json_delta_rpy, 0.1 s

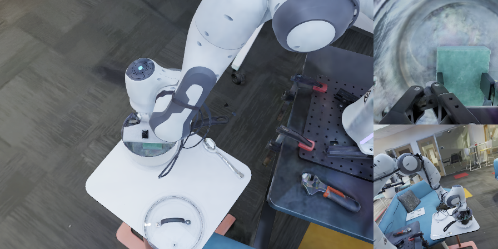R 589 158 20, 1 0 -100, 95 31 0, 50. Camera 313 594 974, 17 -47 -87, -94 -34 0

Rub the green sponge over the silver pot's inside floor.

{"arm": {"position": {"x": -1.1, "y": 3.9, "z": 21.4}, "rotation": {"roll": -0.2, "pitch": 0.0, "yaw": -0.2}, "grip": 0.10}}
